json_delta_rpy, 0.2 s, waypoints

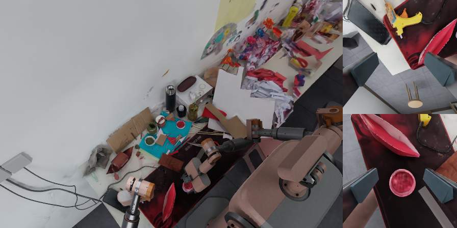R 304 119 85, 15 40 -90, 94 -34 1, 78. L 383 356 168, 0 0 -100, -46 -89 0, 78. Camera 106 402 1299, 40 -36 -84, -67 -74 0

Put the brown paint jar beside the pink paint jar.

{"right": {"position": {"x": 8.0, "y": -1.9, "z": 0.7}, "rotation": {"roll": -0.4, "pitch": 0.0, "yaw": -0.2}}, "left": {"position": {"x": 0.1, "y": 0.1, "z": 0.0}}}
